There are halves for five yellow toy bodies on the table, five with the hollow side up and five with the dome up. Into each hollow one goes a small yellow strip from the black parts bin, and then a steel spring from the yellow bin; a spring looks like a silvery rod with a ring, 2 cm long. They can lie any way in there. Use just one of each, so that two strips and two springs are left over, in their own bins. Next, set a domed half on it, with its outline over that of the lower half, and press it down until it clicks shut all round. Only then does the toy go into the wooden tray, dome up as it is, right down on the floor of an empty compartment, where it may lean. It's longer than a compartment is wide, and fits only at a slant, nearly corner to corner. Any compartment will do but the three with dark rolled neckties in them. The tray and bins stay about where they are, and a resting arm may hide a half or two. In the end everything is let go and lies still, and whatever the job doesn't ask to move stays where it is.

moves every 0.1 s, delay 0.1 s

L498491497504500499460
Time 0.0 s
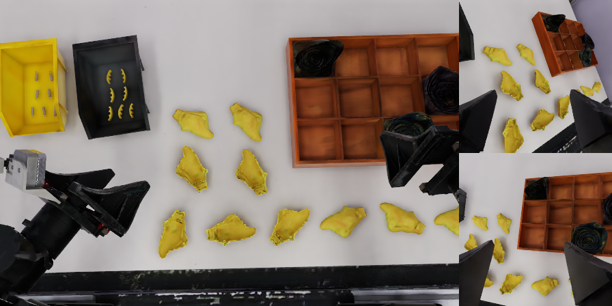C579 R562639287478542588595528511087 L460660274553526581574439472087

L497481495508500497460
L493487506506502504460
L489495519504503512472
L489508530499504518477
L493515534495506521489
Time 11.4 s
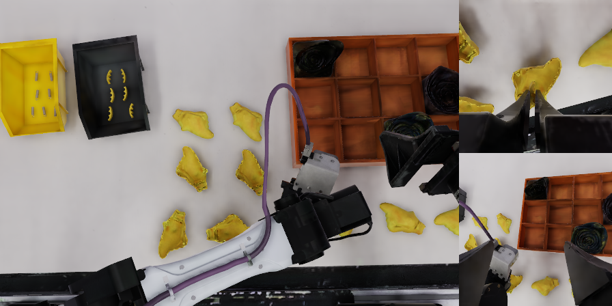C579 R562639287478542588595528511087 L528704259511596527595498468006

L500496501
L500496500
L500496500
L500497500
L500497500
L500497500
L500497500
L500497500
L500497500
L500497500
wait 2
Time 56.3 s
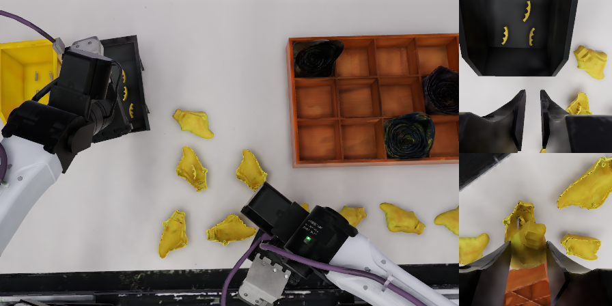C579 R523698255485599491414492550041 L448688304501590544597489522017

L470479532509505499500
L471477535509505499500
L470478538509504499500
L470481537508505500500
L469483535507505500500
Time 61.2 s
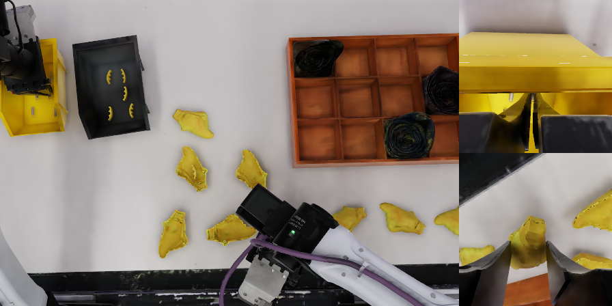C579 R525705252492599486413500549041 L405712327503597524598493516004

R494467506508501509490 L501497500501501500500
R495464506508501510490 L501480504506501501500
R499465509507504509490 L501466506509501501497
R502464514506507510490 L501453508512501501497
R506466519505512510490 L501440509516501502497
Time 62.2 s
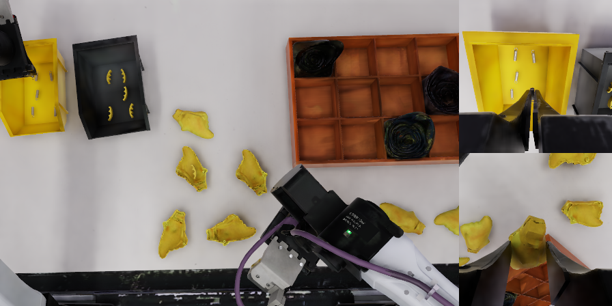C579 R529691261476597498425483564041 L405691330500591541599493515004

R510479522501518509490 L534467482511499499497
R510479522501518509490 L540474482510498498497
R510480523501518509490 L540482482509497498497
R511482522501518509490 L538488481507496498497
R511482523501518509490 L537492481506495498497
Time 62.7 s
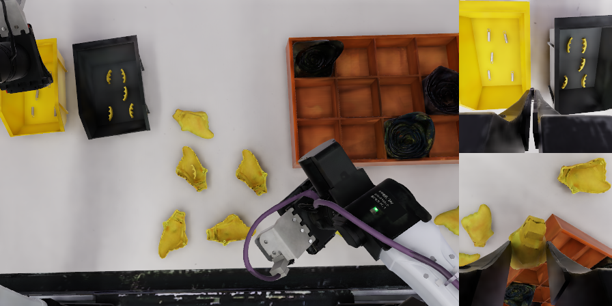C579 R535688268471596503443480580041 L419683322504588547599490512004

R511483523501518510490 L537493482506495497497
R510483524501518510490 L537493482506494497497
R510484525501518509490 L537494482506494497497
R509484526501518509490 L537493482505494497497
R509484527502518509490 L537494481505494497497
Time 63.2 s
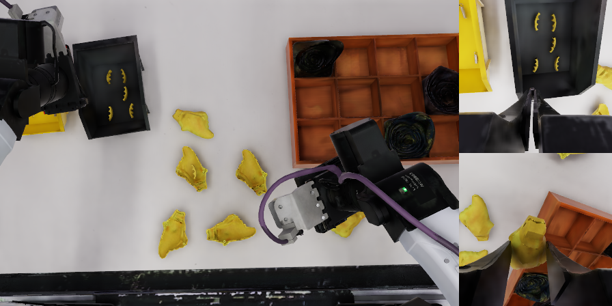C579 R542686274467594508464480591041 L435684313506588547598486512004

R510484528502518509490 L536495481504494497497
R510483529503518509490 L535496479504493497497
R510483530503518509490 L535496480504493497497
R510483530503518509490 L535497479503493497497
R511483530504518509490 L535496479503493497497
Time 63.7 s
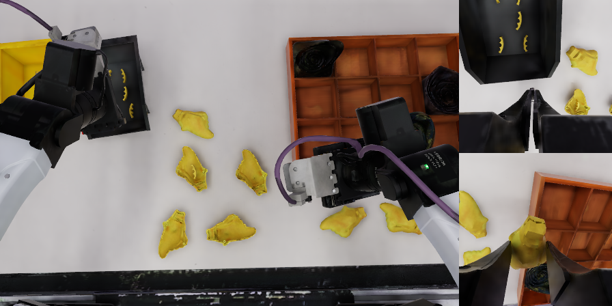C579 R547684281465593513486481597041 L451685305509588546598484513004

R511482531504519509490 L534497479502493497497
R511482531505519509490 L533498477501493498497
R511482532505519509490 L532499476500493498497
R512483532505519508490 L531502474499493499497
R513483532505519508490 L530505474498493500497
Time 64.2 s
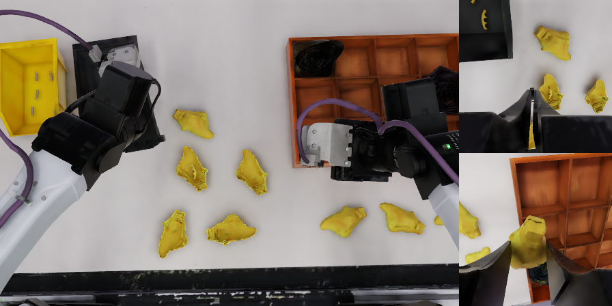C579 R553683288463591519509483598041 L467685298512588545597480514004

R513485533505519508490 L528512475496492503497
R514486533506519508490 L527518477495492505497
R509486528506514506490 L516516486496493505497
R508489527505512505490 L511517491497493505497
R507490526505511505490 L506515494498494505497
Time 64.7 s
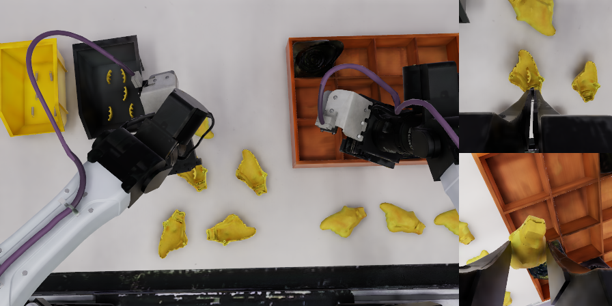C579 R558683295464590525530485594041 L480691288509592538597483517004

R509492527504512505490 L506516496498494506497
R508492523505509504490 L505512497499496505497
R505492520505506503490 L502511497499497505497
R502492518505504503490 L499508499500497505497
R502494517504503502490 L498508501500497505497
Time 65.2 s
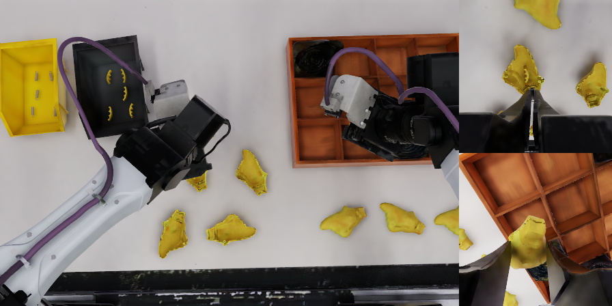C579 R559685298465590526539489591041 L482697286504594533597489521004

R502494517504503502490 L498510500500497505497
R503494517505502502490 L498509500500498505497
R503492517505502502490 L498507499501498505497
R503492517505502502490 L498507499501498505497
R503493517505502502490 L498506500501498505497
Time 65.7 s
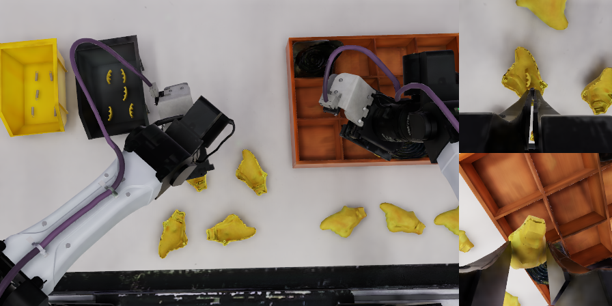C579 R559687298465591523540492591041 L482701285501596529597492522004

R503491516506502502490 L497504501501498504497
R503489516506502502490 L497501501502498503497
R503488516507502502490 L497498501503498503497
R502488515506502502490 L497498501503498503497
R502488515507502502490 L497498502503498502497
R502488515506502502490 L497498501503498502497
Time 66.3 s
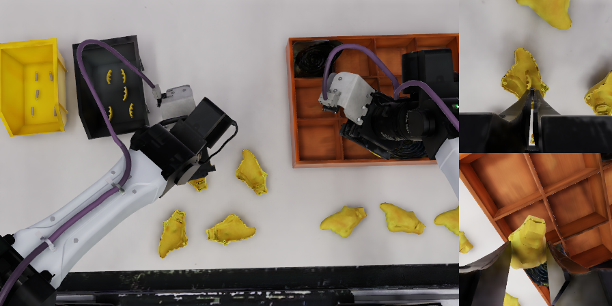C579 R560688298465591523541493591041 L482703285499596528597494522004

R502489514506501501490 L498498501502498502497
R501491510505500501490 L498498500
R499496505 L498498500
L499498500
L499498500
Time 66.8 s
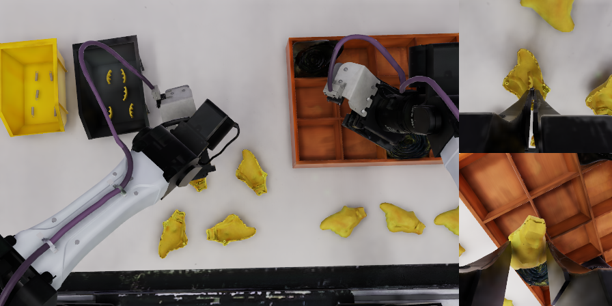C579 R560685302464589528542488590041 L482703285497595530597496524004

hold
L501498500
L501498501
L501498501
L501498501
L501498501
L501498501
L501498501
L499504500499501501497
L497510500498501502497
L496514499497500503497
L496516498496500503497
L497516498496501503514
L497515498497501503507
L497512498497501502505
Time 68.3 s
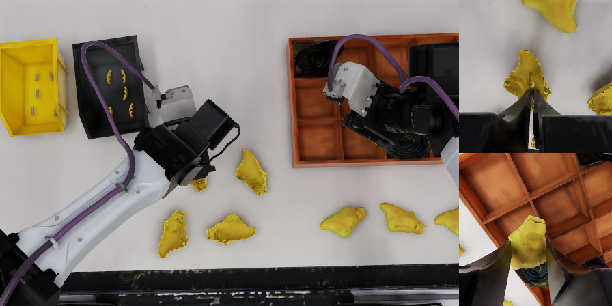C579 R560685303464589528542488590041 L481704285495596529597497524009

L498511499497501502500
L498510499498501502500
L498511499498501502500
L498509499
L498507499
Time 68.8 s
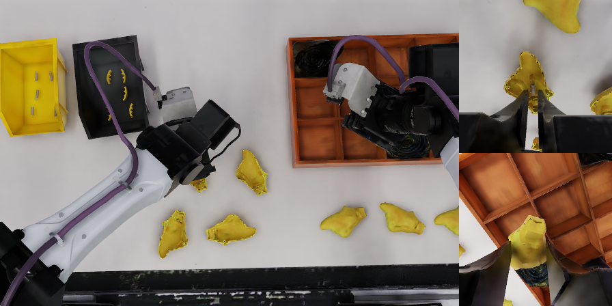C579 R560686302464589528542488590041 L481706285494596528597499524011

L499504500
L502492501502500498500
L504482502504500495500
L504468505507500492500
L505454508511500489500
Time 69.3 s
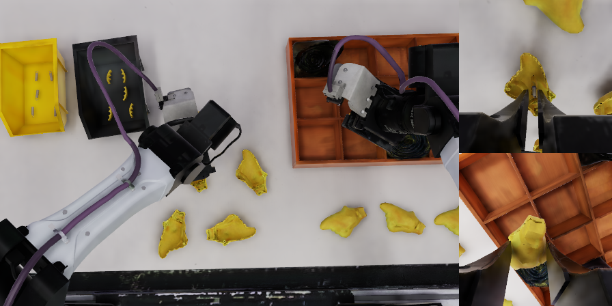C579 R560686302464589528542488590041 L481706285494596527597500523011

L500445514513501488511
L495444519514502488511
L487455525512504491508
L482464529511506493500
L480472533510508495500
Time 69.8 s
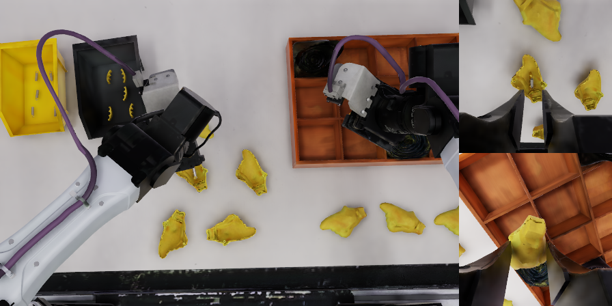C579 R560686302464589528542488590041 L479692290503592539597488522021

L479474535510509496500
R500507497496501500490 L480475537510510497500
R500513495493501500490 L481475539510511498500
R500519495491501500490 L482475542510511498500
R500525497490501500490 L482478543509512498500
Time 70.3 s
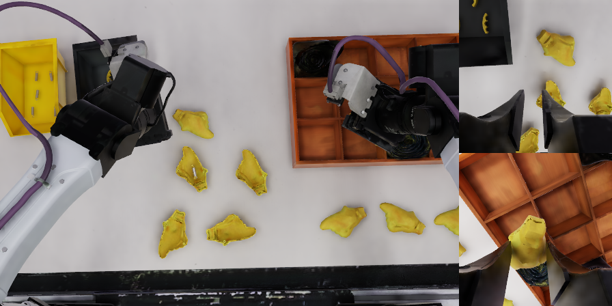C579 R560686302464589528542489590041 L466687302506590544598486514021

R500529498489501500490 L481484542507512499500
R500530499489501500490 L481489540505512500500
R500527500491501500490 L481493539504512501500
R500524501492501500490 L481494539503512501500
R502520498492501499490 L481502536501511502500
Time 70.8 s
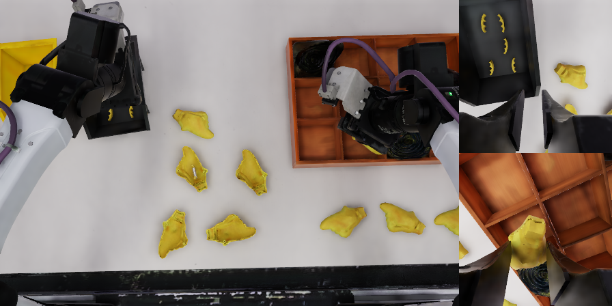C579 R560694301464592519542498591041 L454683317508587548599488505021

R504518496492501498490 L481510532498511502500
R505517496492501497490 L486523522494510502500
R506518495491501496490 L491532514491509502500
R505520497491501497490 L498535505490507501500
R504521498491501497490 L502532499491505500500
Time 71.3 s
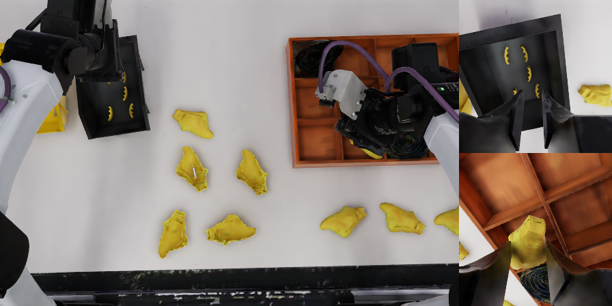C579 R560698300465593513542503591041 L445692328509591542600492497021

R503520499492501498490 L504524497493503500500
R503515500493501498490 L504511499496502499500
R503509501495501498490 L504508499497501499500
R502505502497501499490 L504507500498501498500
R502503502 L504507500498501498500
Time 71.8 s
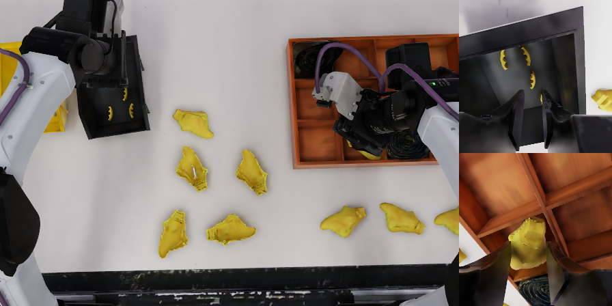C579 R561703300466594509542507591041 L445702327508594533600493495021

R501502503 L504508499497501498500
R501502503498501499490 L504508499497501498500
R501501503 L504507500
R501501504499502500490 L503505500498501499500
R501501504 L503504500
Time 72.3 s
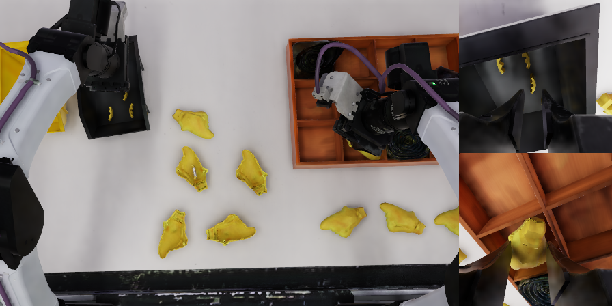C579 R561703300466594509542507591041 L445706326508595529600494495021

R500501504 L503502501
R500501504 L503500501
R500501504 L503499501
R500501504 L504498501
R500501503 L504498501
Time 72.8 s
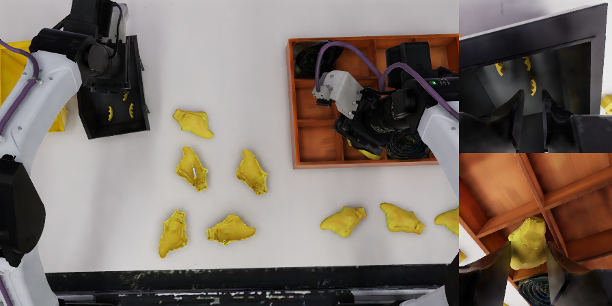C579 R560702300466594509542506591041 L445708326507596528600494495021

R500503500 L503498501
R501502500 L503498501
R501501500 L503499501
L503499501
L502499501
